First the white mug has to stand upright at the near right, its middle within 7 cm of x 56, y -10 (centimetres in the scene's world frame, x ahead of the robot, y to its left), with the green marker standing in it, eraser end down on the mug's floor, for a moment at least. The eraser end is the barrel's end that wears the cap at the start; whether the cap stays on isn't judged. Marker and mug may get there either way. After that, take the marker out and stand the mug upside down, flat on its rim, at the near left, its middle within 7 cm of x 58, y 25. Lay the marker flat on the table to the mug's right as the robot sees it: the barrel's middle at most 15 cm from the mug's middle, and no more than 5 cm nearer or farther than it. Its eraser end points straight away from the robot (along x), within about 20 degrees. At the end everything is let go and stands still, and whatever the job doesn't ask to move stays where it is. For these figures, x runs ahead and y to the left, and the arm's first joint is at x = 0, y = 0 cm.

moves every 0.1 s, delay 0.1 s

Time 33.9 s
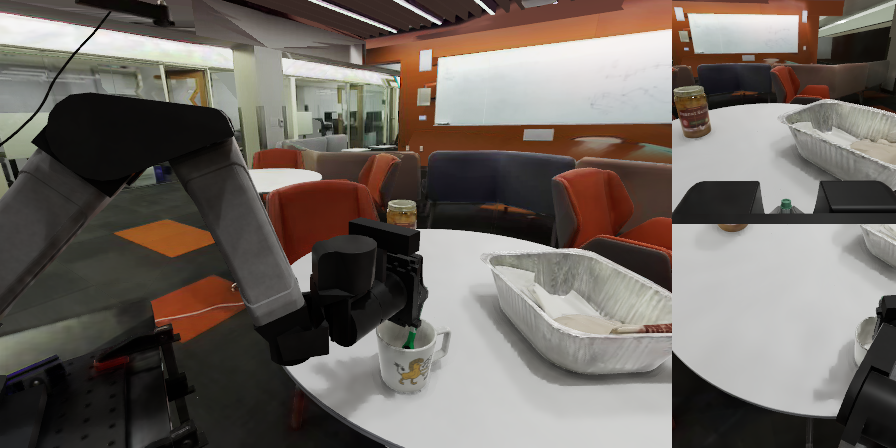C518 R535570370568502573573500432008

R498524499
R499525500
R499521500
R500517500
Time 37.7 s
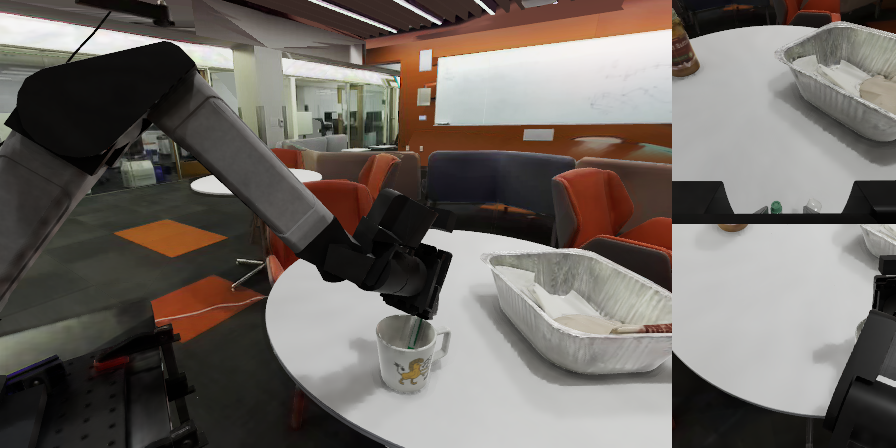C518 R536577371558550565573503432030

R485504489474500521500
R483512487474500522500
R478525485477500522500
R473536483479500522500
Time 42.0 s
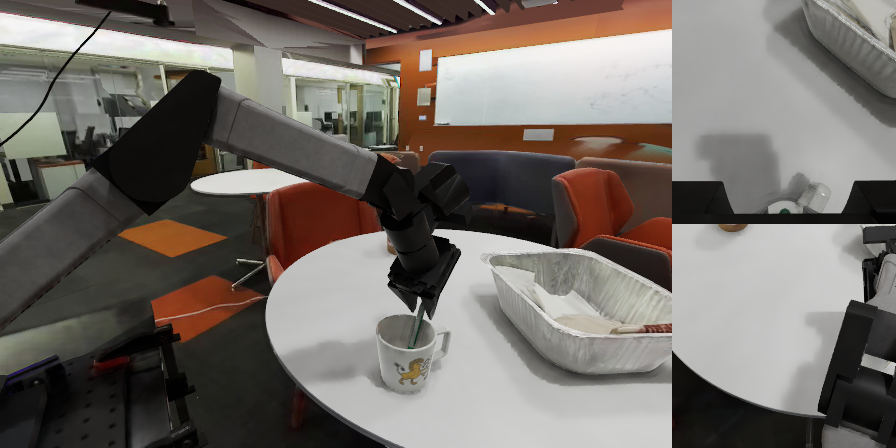C518 R535581372538582543573502432028

R501499500501499499495
R501499500500500499495
R501499500500500499495
R501499499500500499495
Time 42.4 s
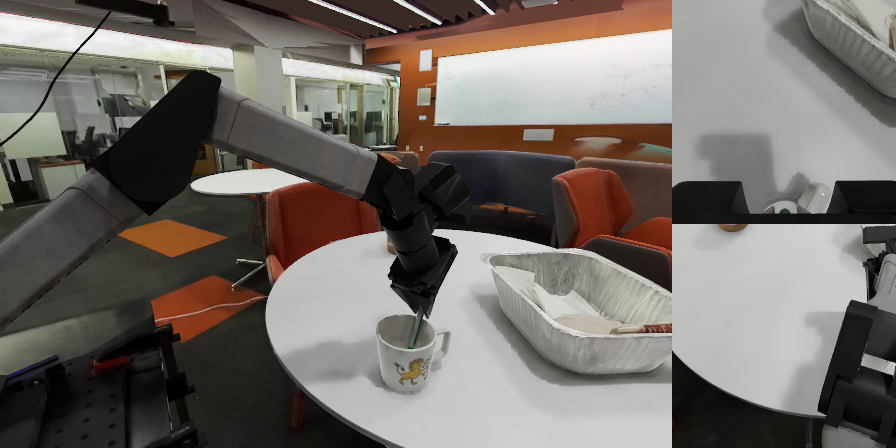C518 R535581372538582543573502432017

R501499499500500499495
R501500499500500499495
R501500500500500499495
R501499500500500499495
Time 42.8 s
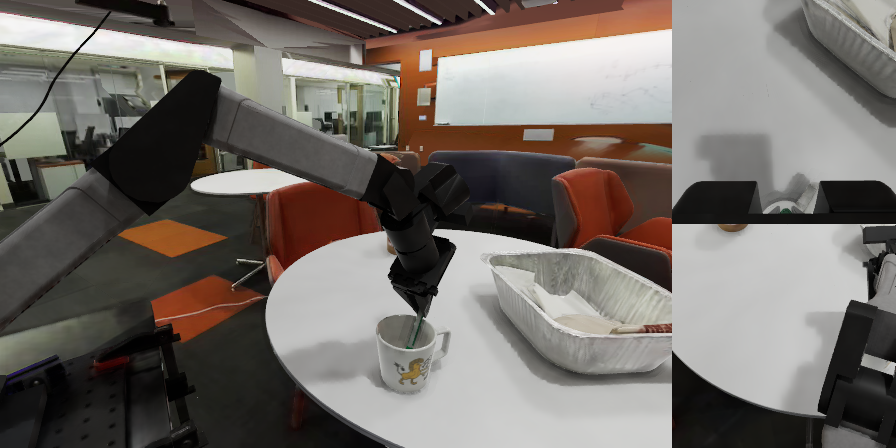C518 R535581372538582543573501432009

R500499499500500499495
R500499500500500500495
R500499500500500500495
R501489501502500498508
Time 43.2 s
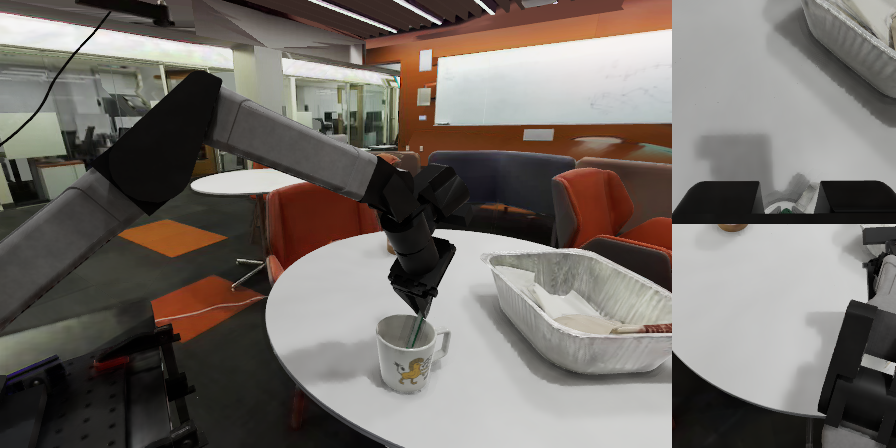C518 R535582372538582543573501432008

R503480502504500496500
R505457505509500491500
R509434508514499487500
R510414510520499482500
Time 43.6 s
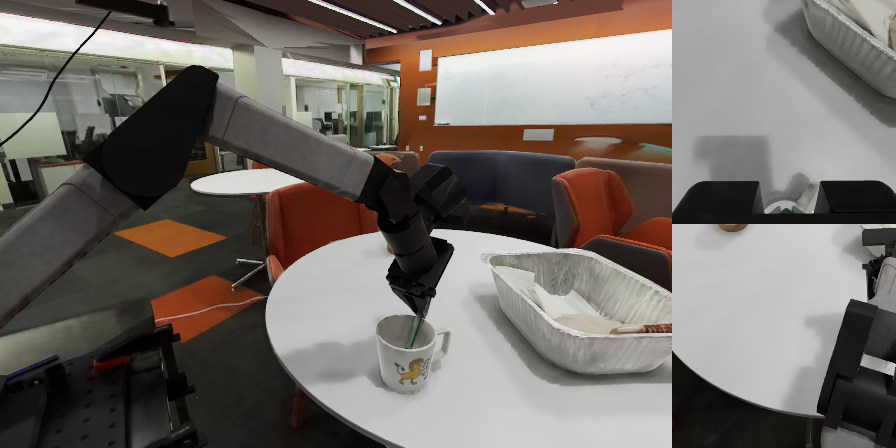C518 R534581372540581543573501432008

R514420512518499483500
R514417509520499481500
R510424505521499481500
R500431500523499482500
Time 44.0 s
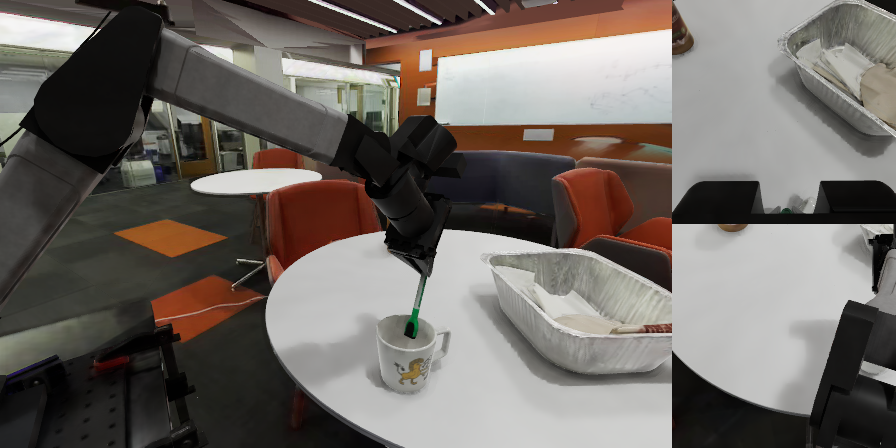C518 R536562374551567554573499432008

R500439500521499484500
R504442502518498484500
R507452506513498487500
R505463507510497491500
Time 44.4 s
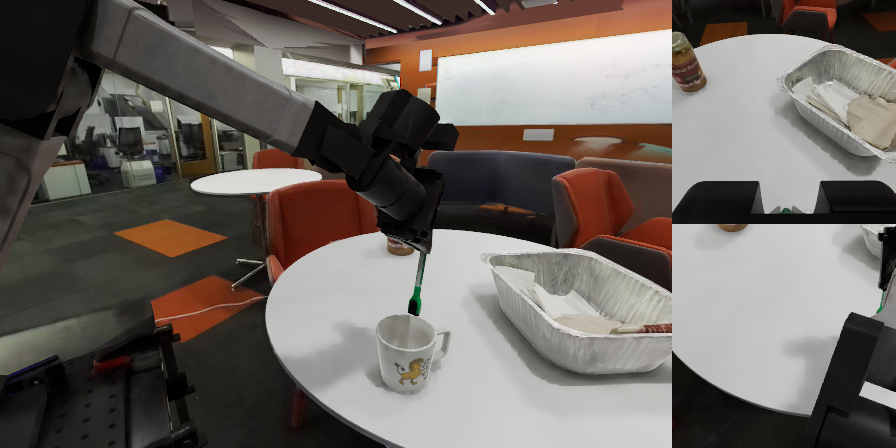C518 R535551372559552562572500431008

R502472505507497495500
R500478503505498497500
R499480502505498498500
R499480502504498498500
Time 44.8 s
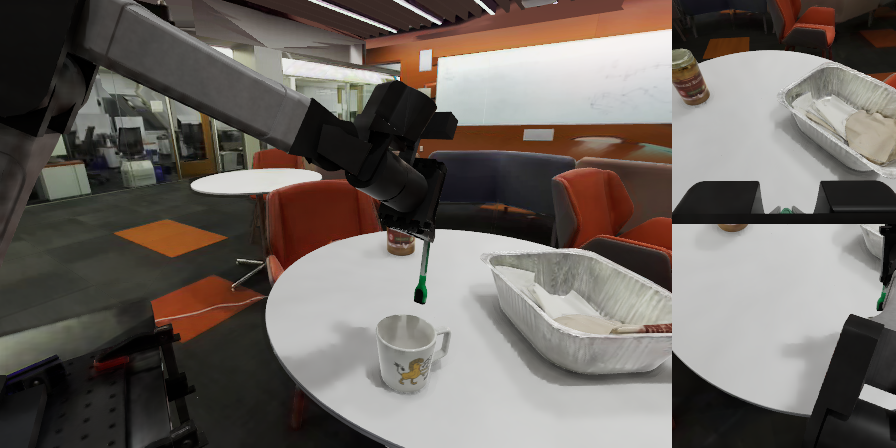C518 R536548373561547564573500431008

R499481501504498497500
R500483500503499497500
R501488500
R500497500
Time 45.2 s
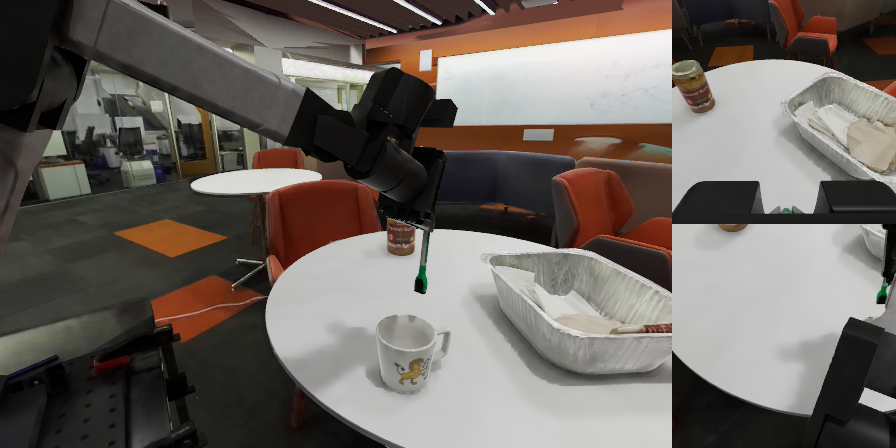C518 R536543374561543567574501432008

R500504501
R500506500
R500506500
R500506500
R500506500
R500506500
R500506500
R500505500
R500505500
R500505500
R500505500
R500505500
R500505500
R500505500
R500505500
R498504507500502500500
R495504515501503500500
R491503527503505498500
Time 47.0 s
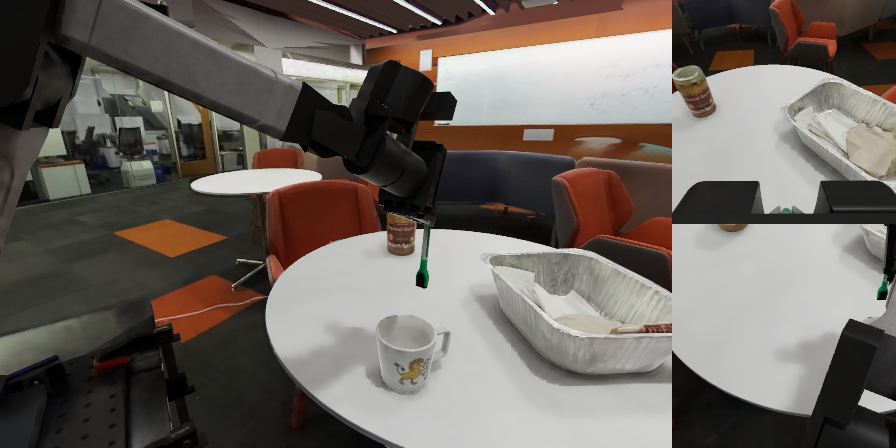C518 R536542374561542567573501432008

R488500539504507495500
R488495543505508493500
R491488543508510489500
R495483540510511486500
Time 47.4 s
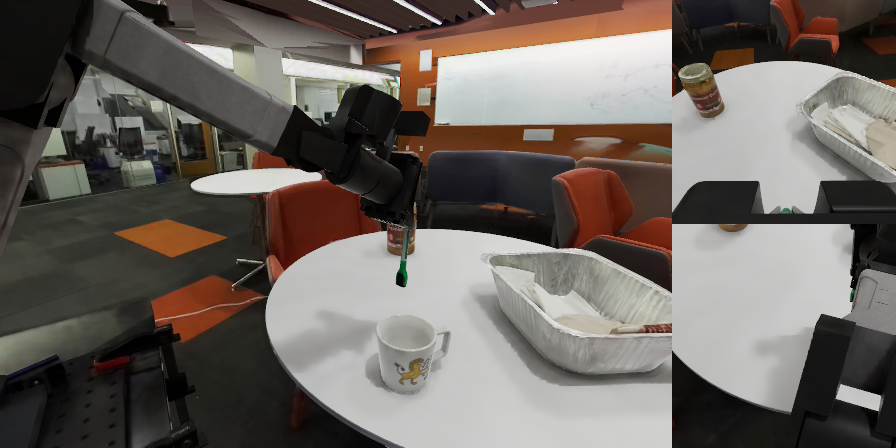C518 R530547386562542566572502431008

R498482534511513485500
R498482535513513483500
R498483537514513481500
R499488534514512482500
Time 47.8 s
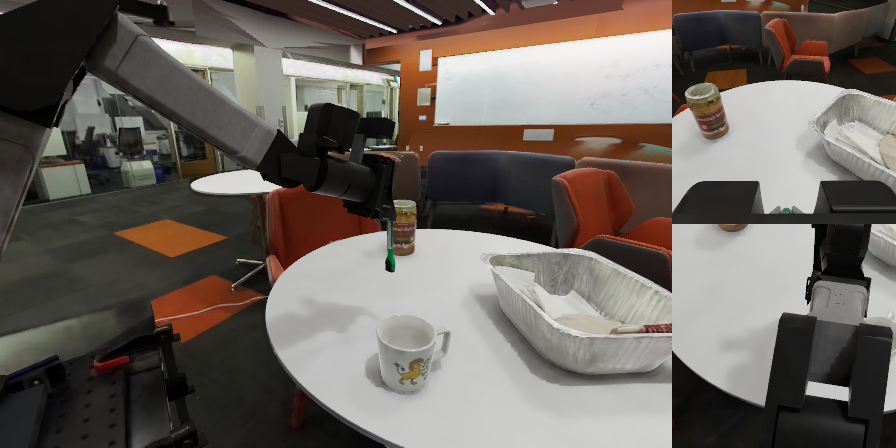C518 R526546399571530564567500426008

R498495535514511483500
R497498534514512483500
R497496529513511484500
R495501527513511485500
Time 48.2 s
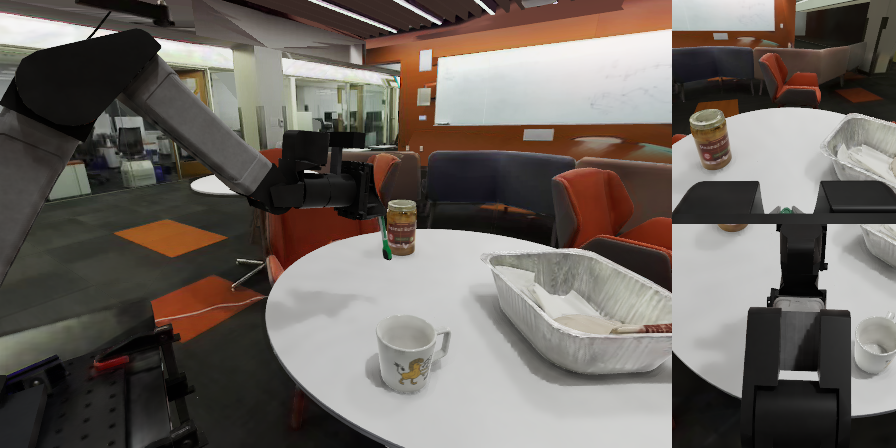C518 R523548412578513561561498421008

R496506524512510485500
R499516516510508488500
R502523510508507491500
R505510505507505493500
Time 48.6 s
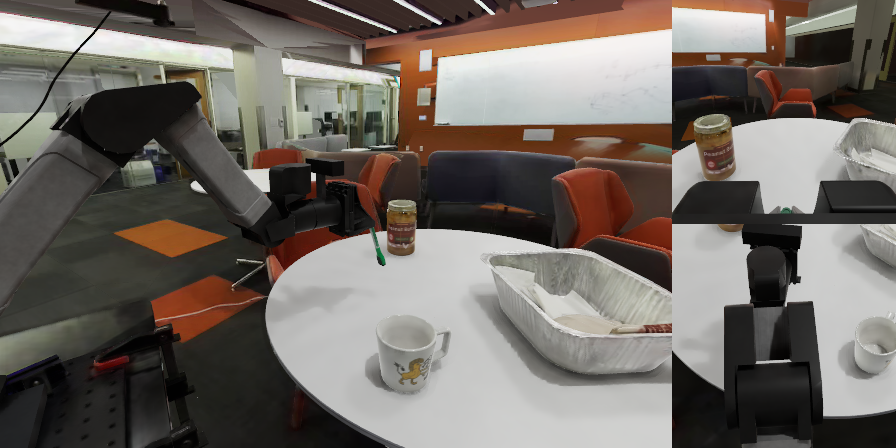C518 R519559421582503557557498418008

R507505505507504492500
R506504509507503492500
R505499510507502492500
R502507509505502494500
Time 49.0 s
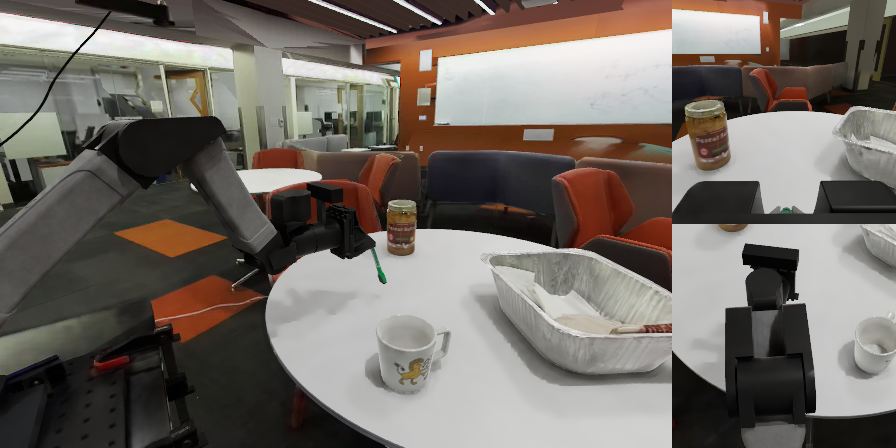C518 R520568421584502555555499416008

R501511509505502494500
R499509506505502495500
R495509502503501496500
R487504495501501499500
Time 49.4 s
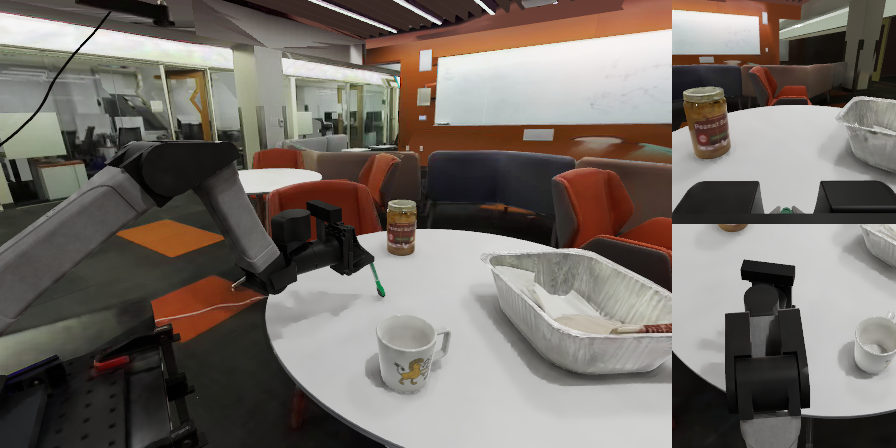C518 R519578422584501555555499416008

R479502490500501501500
R471511484497501506500
R467517482494502509500
R469521483493502511500
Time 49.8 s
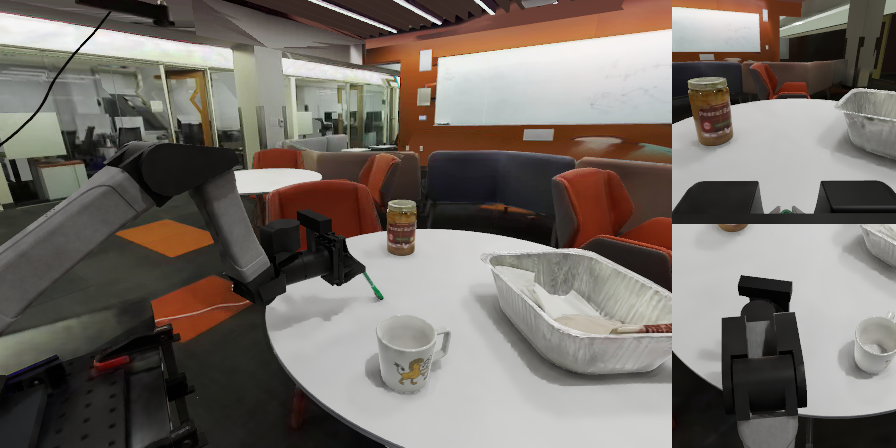C518 R513583418584504555555499416009

R473522485494502512500
R483513491496501509500
R487511493496501509500
R490509495496501508500
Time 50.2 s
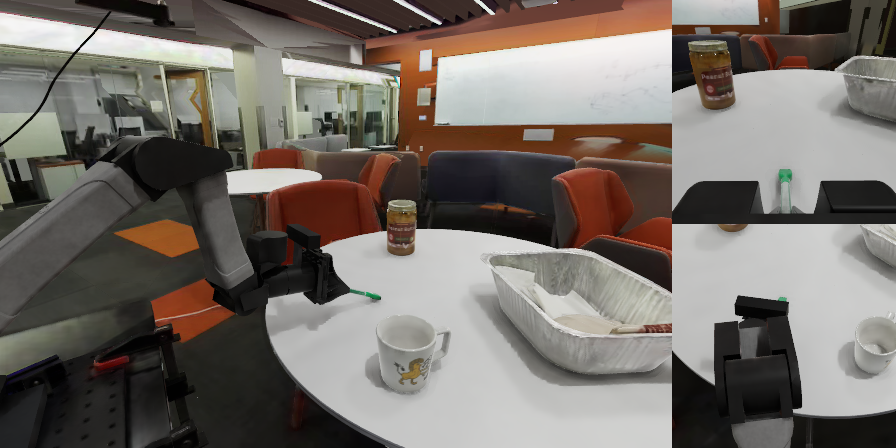C518 R505592414583516554555499416009

R489512495495501508500
R491507496496501506500
R492507497496501506500
R492509497495501506500
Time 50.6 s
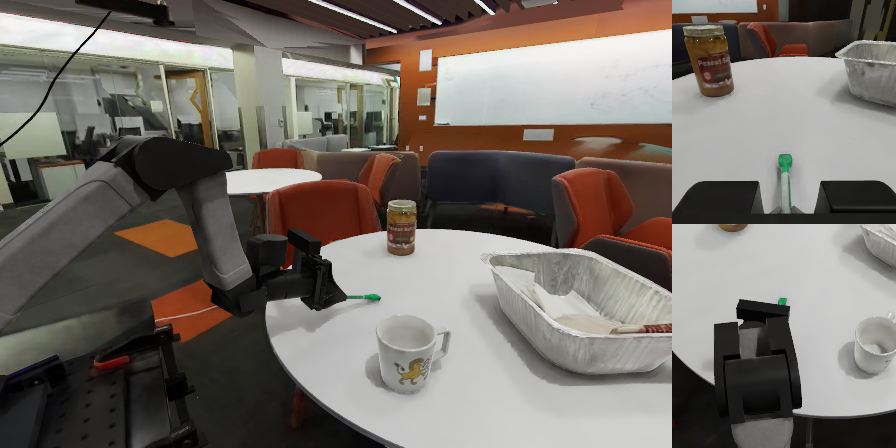C518 R503596412582521553554500416009

R492511497495501507500
R492512497494501507500
R492512497495501507500
R493509498495501505500
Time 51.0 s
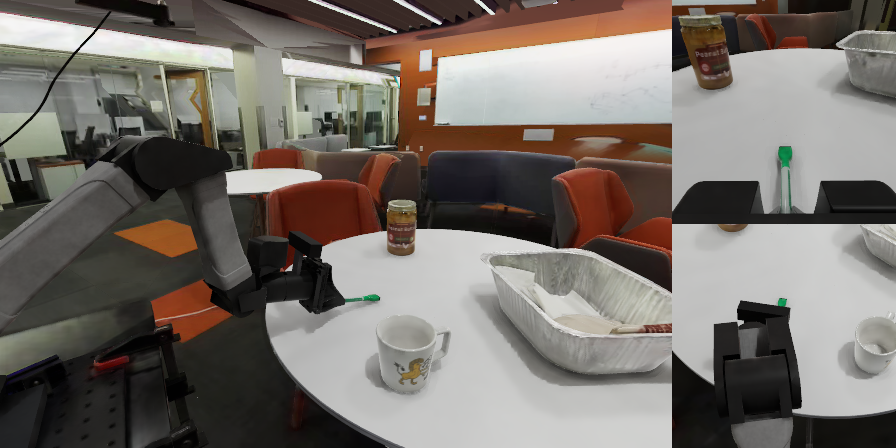C518 R502598412581525552554501416009

R493509498495501505500
R493511498495500505500
R494510498495500505500
R495509498496500505500
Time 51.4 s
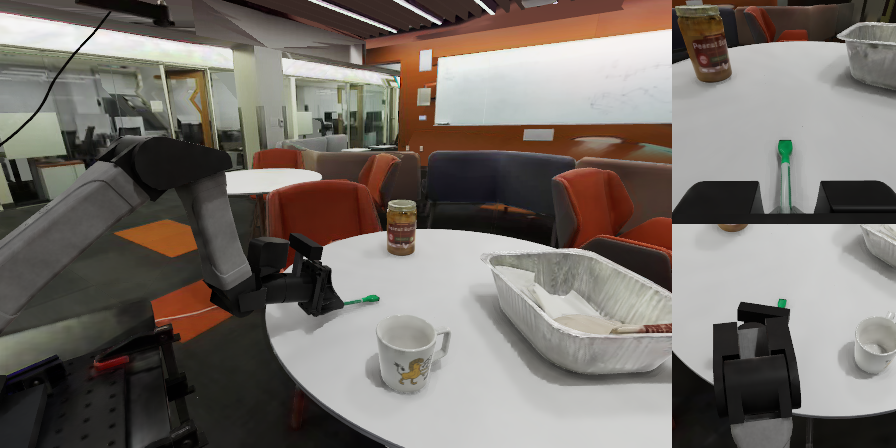C518 R502600411581527552554501416009

R495507499496500504500
R495506499497500504500
R496505499497500503500
R496505500497500503500
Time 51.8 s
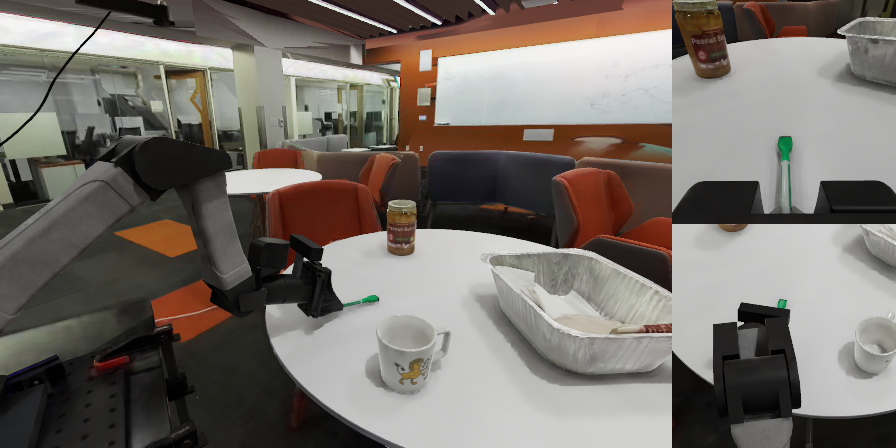C518 R501601411581529552554501416009

R496503500497500502500
R497501501
R499497502
R501494502
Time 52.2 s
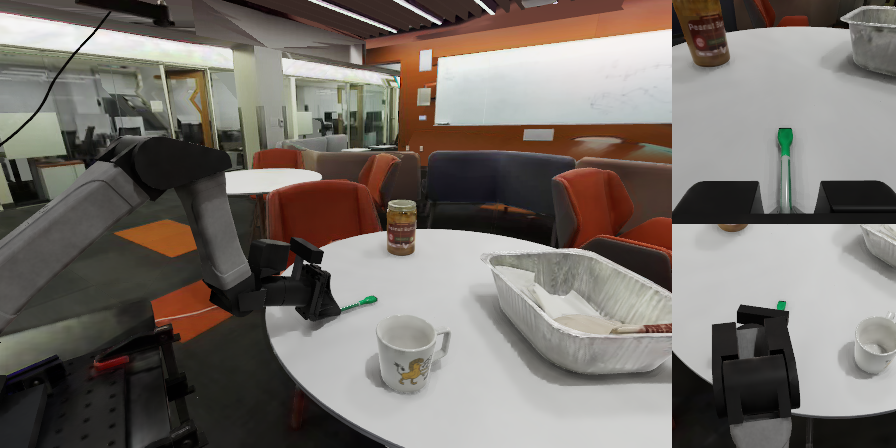C518 R500603410579533551554499416009

R503493502
R503492502
R503492502
R503492502
R503492502
R503492502
R503492502
R503493502
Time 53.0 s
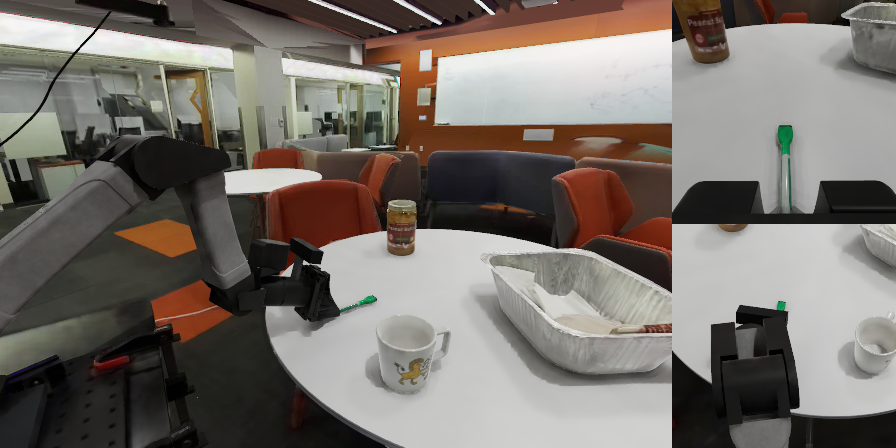C518 R500604410579534550554499416009

R502494502
R502496502
R501497501
R501497502
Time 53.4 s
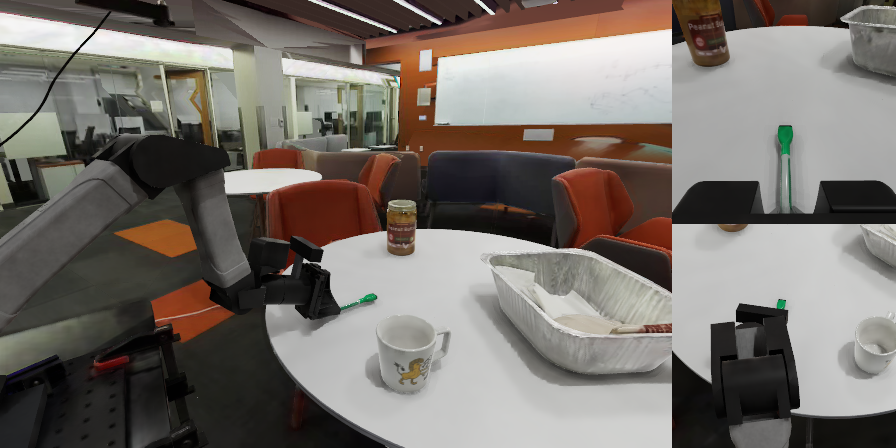C518 R500603411580534550554499416009

R501497502
R501497501
R501497502
R501497501
R501497501501500499523
R501498501501500500523
R501499501501500500515
hold
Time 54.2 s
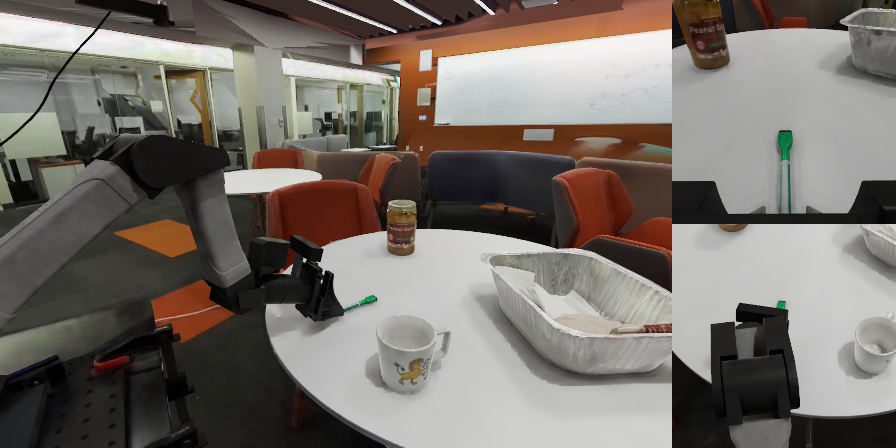C518 R500602411580533550554499416035

hold
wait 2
R499493500499500502500
R498487499498500504500
R500472492495501508500
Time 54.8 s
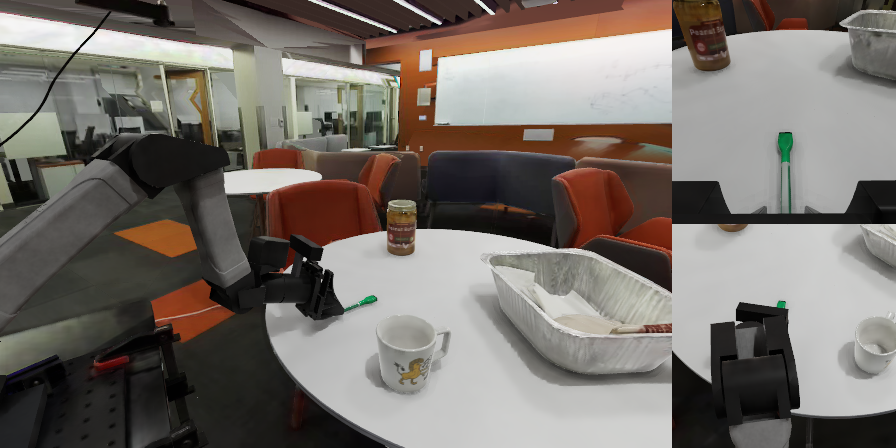C518 R500601411580532551554500416032

R500465484492501513500
R506471467489503518500
R511484451486505522500
R513505442483506524500
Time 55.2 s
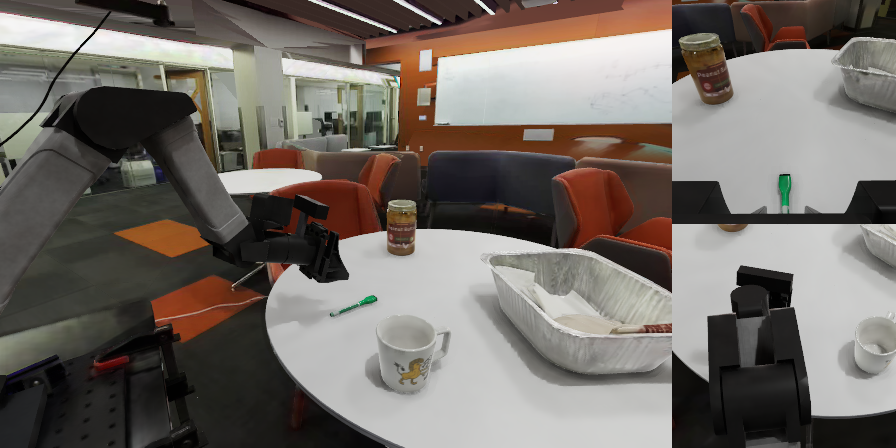C518 R505579411581533549551503414032

R510517445483505525500
R504518453485503524500
R502513458487502523500
R504507460489502522500
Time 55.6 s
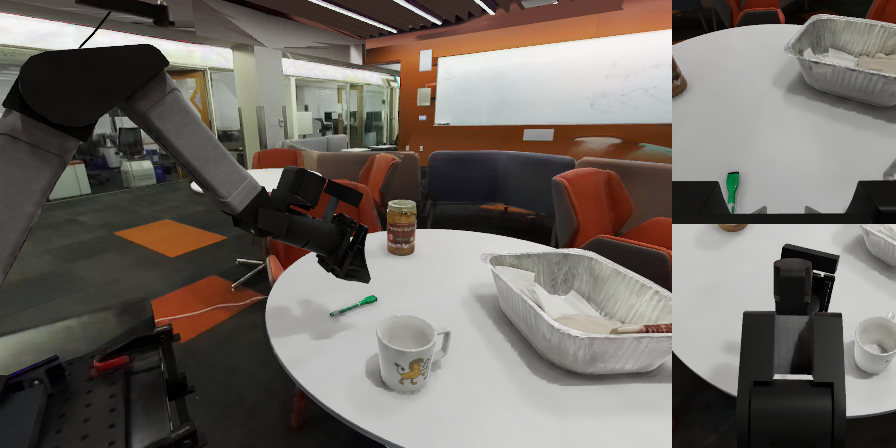C518 R513576395578550537542501409032

R508501460491503521500
R502505469493501517500
R501509467493501518500
R500513465492501520500
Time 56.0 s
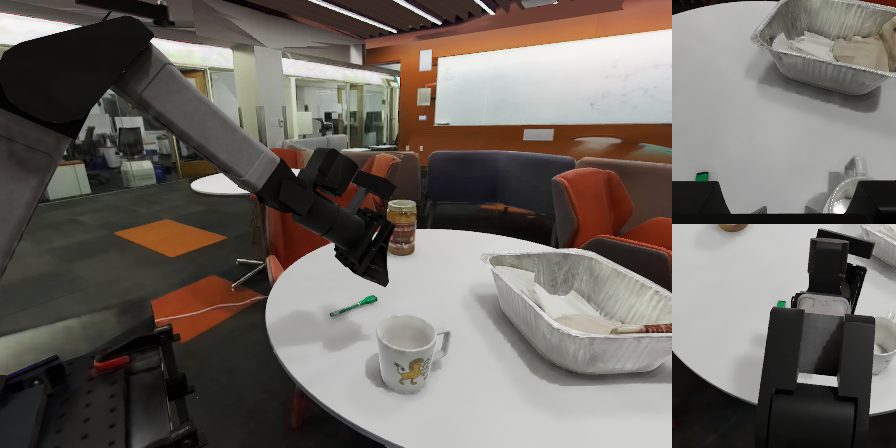C518 R520572384574561529536500407032

R505513462492502521500
R502516470494501517500
R498526469493501518500
R491538472492500521500
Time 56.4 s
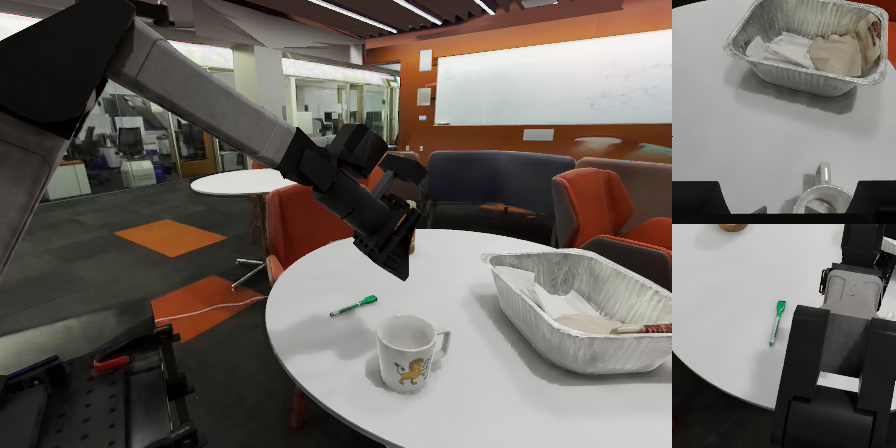C518 R527565376571566525531502405032

R491539474492499521500
R493538478493499519500
R492538477493499518500
R491538479493498517500
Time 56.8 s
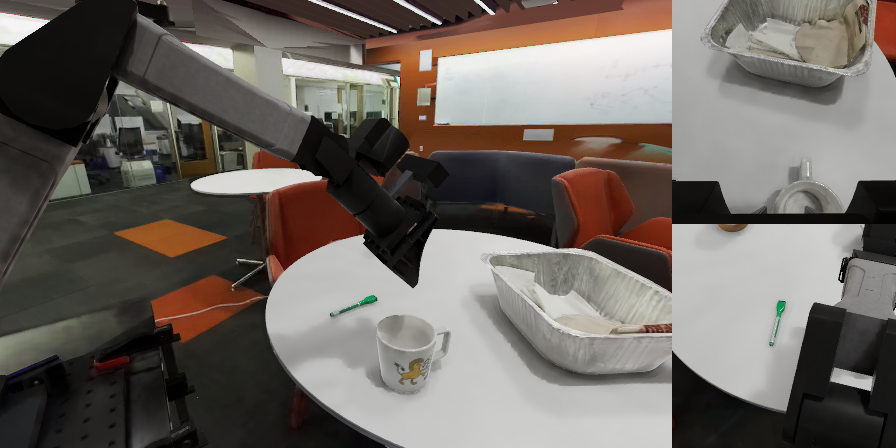C518 R529565370566572521528502404032

R490537483493498516500
R489536485494497515500
R490535486495497515500
R491534485495498514500
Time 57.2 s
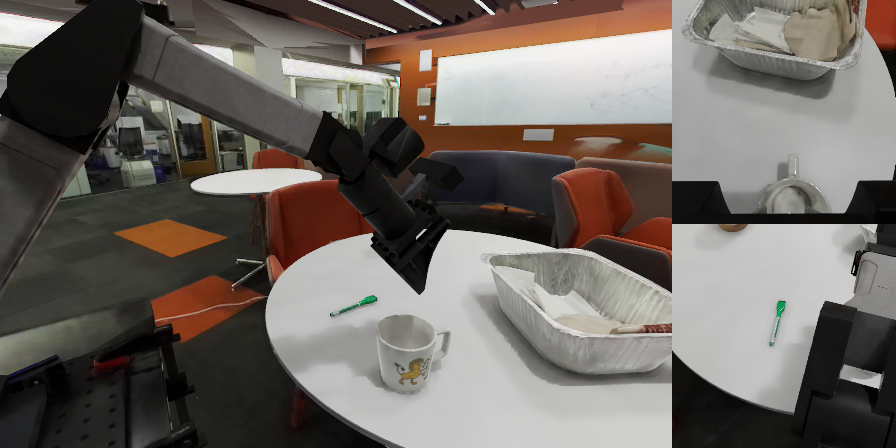C518 R530566367563576518526502403032

R493534485495498514500
R490534488495497513500
R489535491495497512500
R487535493496496512500
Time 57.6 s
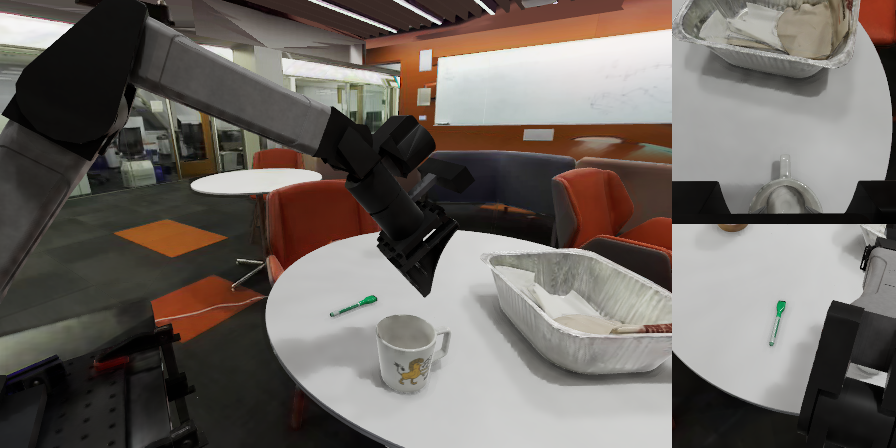C518 R532565364561578517525501403032

R488534494496496511500
R488533495496497511500
R489533494496497510500
R490530494497497509500
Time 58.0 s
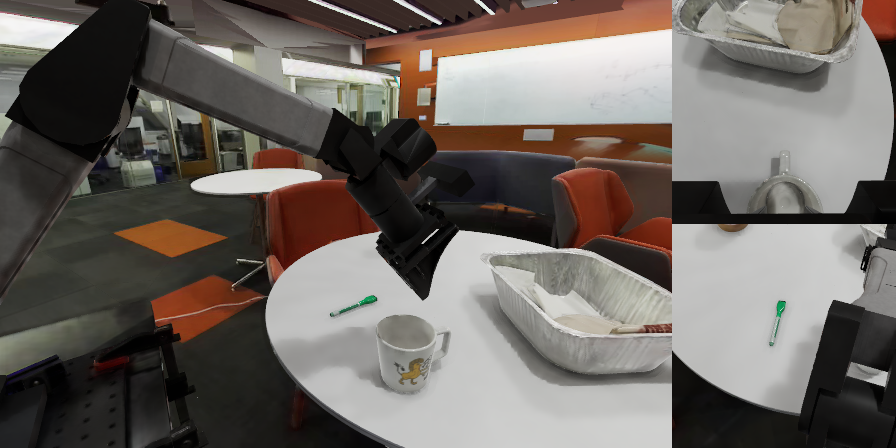C518 R531568364558579516526501403032

R491522495498498507500
R495510497499499504500
R498502499
hold
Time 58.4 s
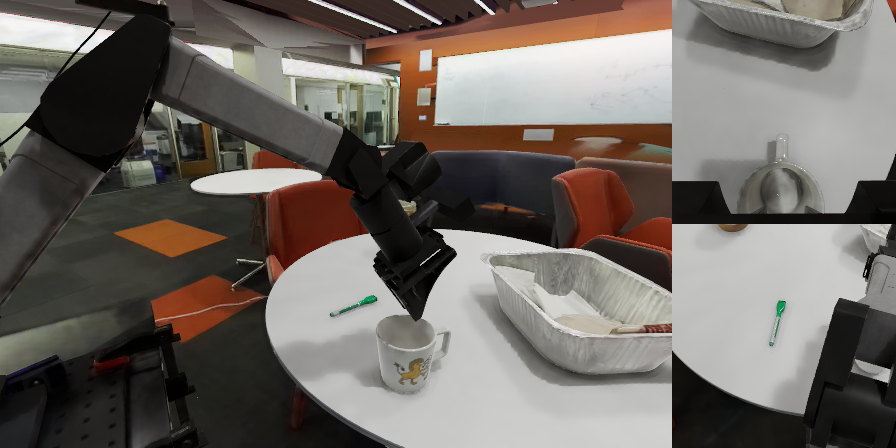C518 R528574362552584515528501404032

R501498502
R501498501
R501498501
R501498501
R501498501
R501499501
R501499501
R501498501
R501499501
R502499501
R502498500
R502499500
R502499500
R501499501
R513503504
R526508507500501499500
R535514510
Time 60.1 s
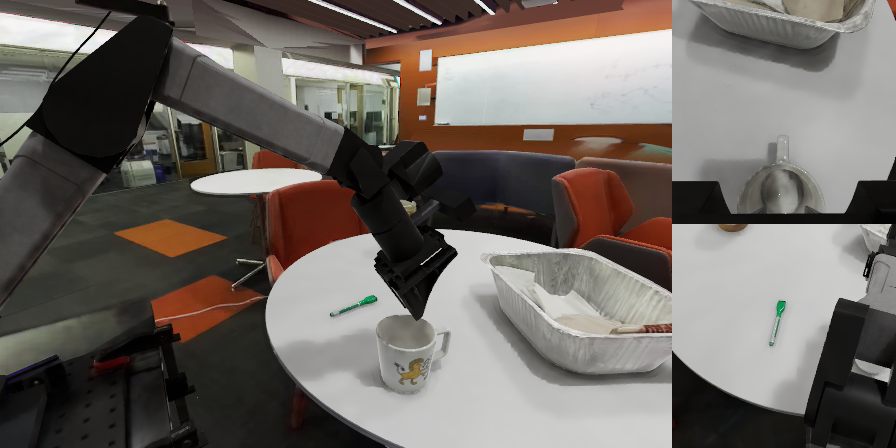C518 R531574364553583516528501404032

R530522508499502502500
R520526502498502505500
R512525498497503506500
R503519495497502506500
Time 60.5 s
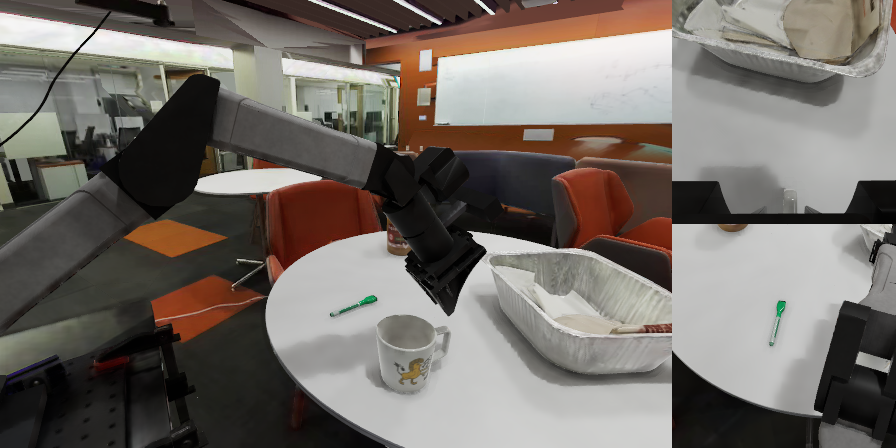C518 R544577369557581518528501404032

R499518493497502506500
R497518493498502506500
R499519494498502505500
R498521493498502505500
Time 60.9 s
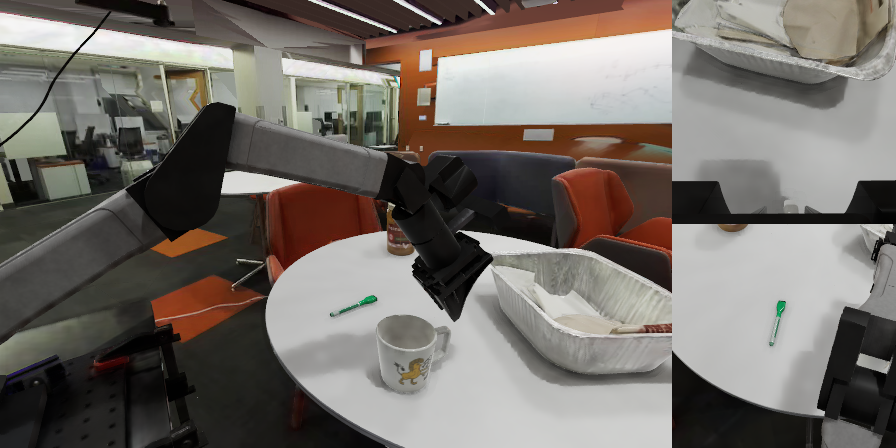C518 R546580370555581517528501404032

R497521493498502504500
R497520493498502504500
R497518494498502503500
R498519494499502503500
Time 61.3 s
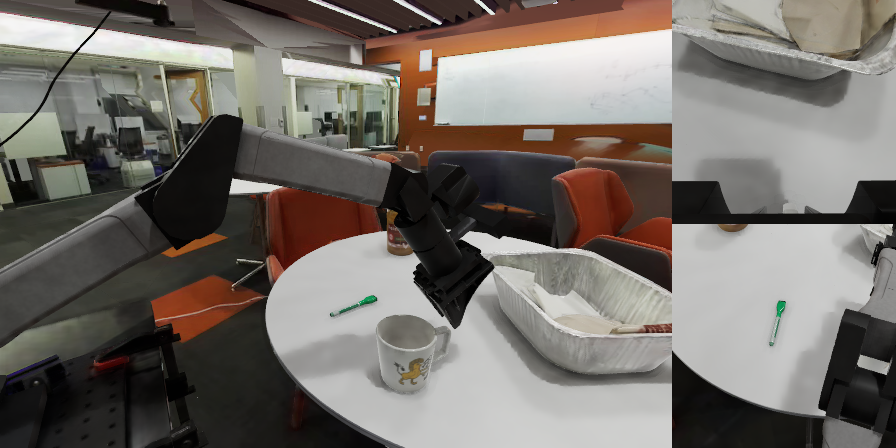C518 R546584370554582517528501404032

R498517494499502503500
R499515495499502502500
R499513495
R499511495
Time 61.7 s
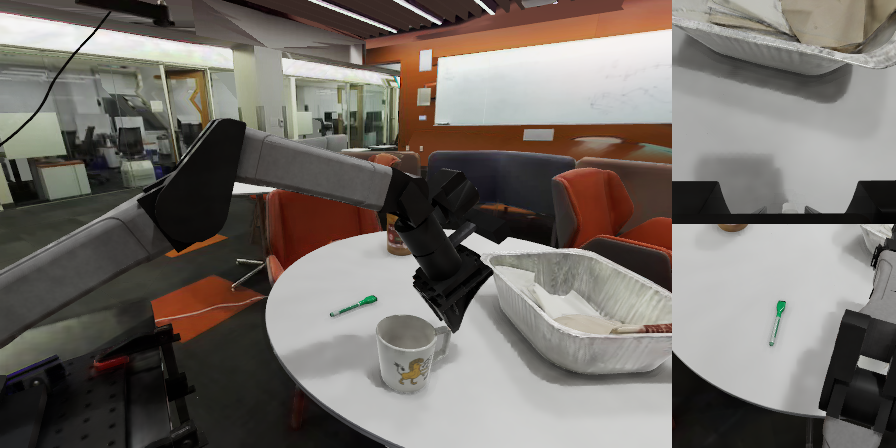C518 R546585369553583516528501404032

R499511495
R499511495
R499511495
R499511495
R498509496
R497507498
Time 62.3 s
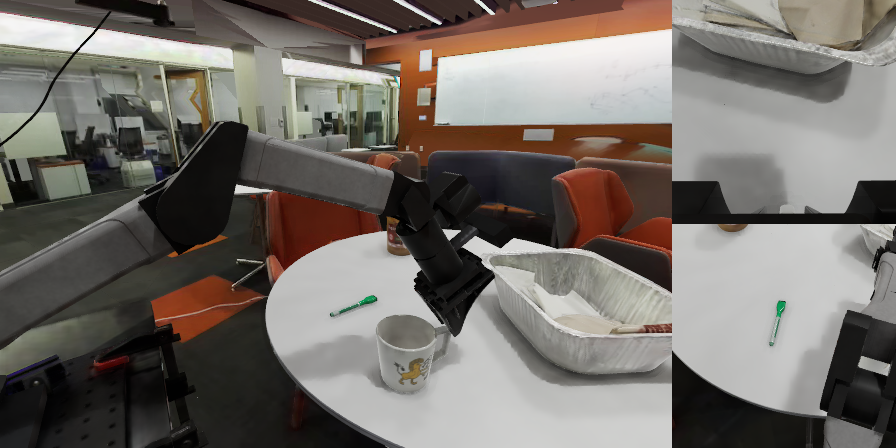C518 R546586369553583516527501404032

R498503499
hold
R501498501
R501498501
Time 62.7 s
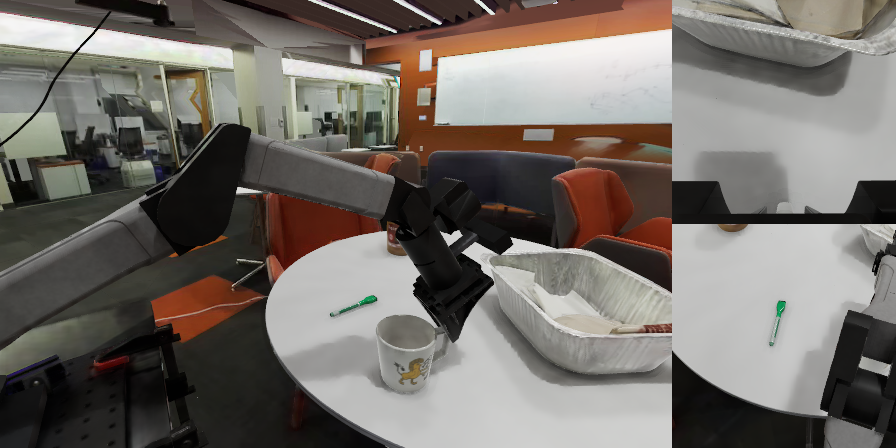C518 R545588368552584515526501403032

R500498501
R500498501
R500498501
R500498501
R500498501
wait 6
R501499500500500500495
R501498500500500500495
R501498500500500500495
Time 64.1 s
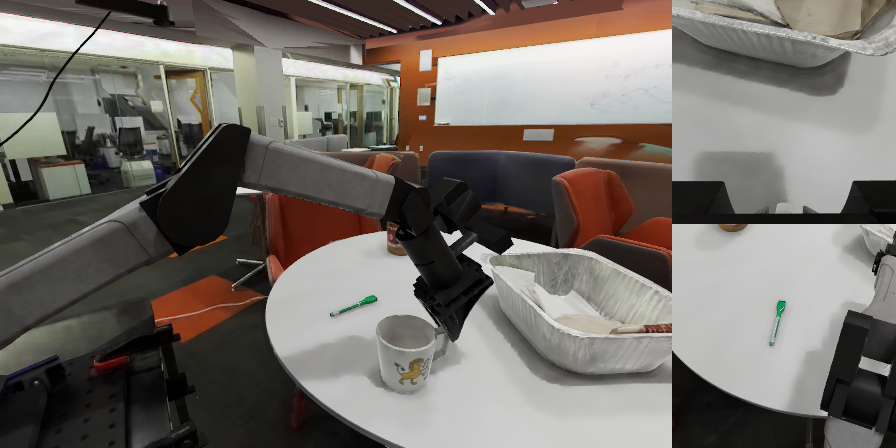C518 R545588368552584514526501403027

R500498501500500500495
R500498501500500500495
R500499500500500500495
R501498500500500500495
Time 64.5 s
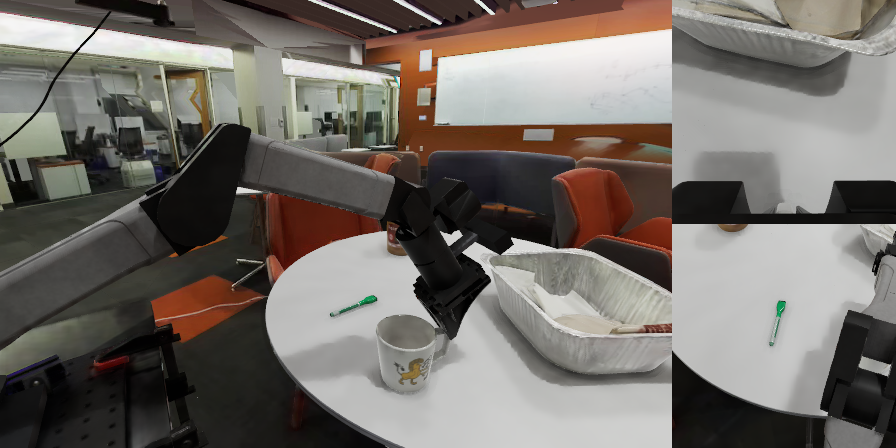C518 R545588368552584514526501403019

R501498500500500500495
R500499500500500500495
R500499500500500500495
R500499500500500500495
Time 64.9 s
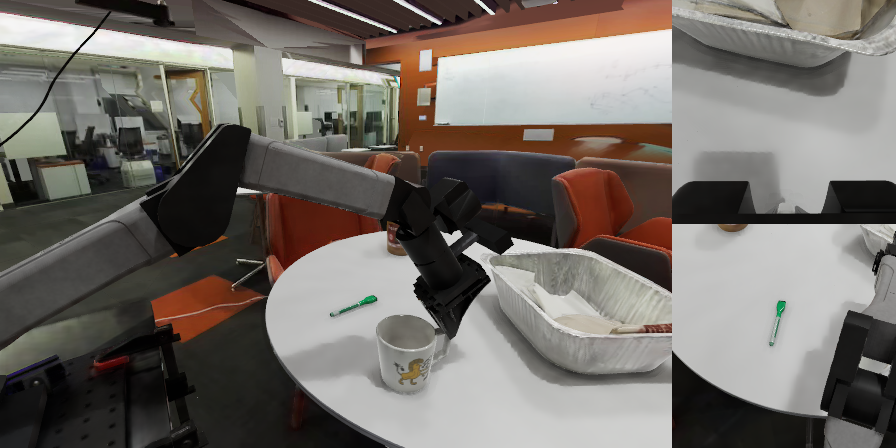C518 R545588368552584514525501403014

R499494500500500500508
R498490499
R495479499
R491468497
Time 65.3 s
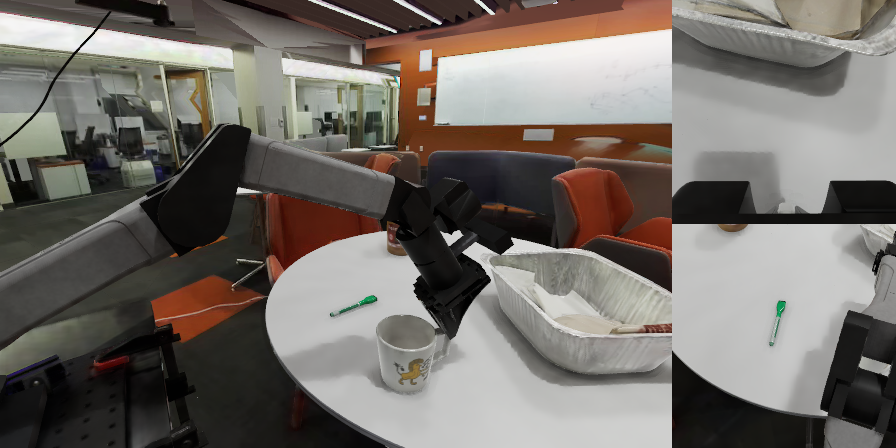C518 R545588368552584514525501403014

R483459495
R476449493
R478447493
R485448497502500497500
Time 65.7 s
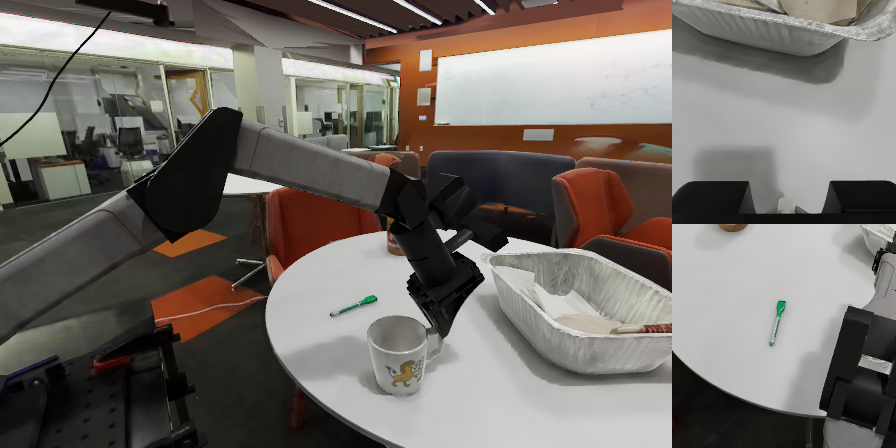C518 R541585366549586513525500403014

R493459500502499495500
R496469502502499496500
R497474502502499496500
R498475503502499496500
